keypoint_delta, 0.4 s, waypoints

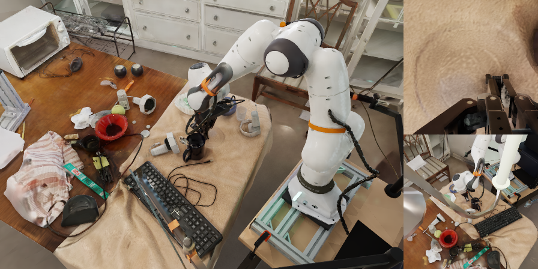R 15 1120 873, 9 96 -25, -83 -6 -56, 10. Camera 1139, 0 79 62, 100 0 0

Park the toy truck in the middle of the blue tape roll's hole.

R511455524493501505513502513
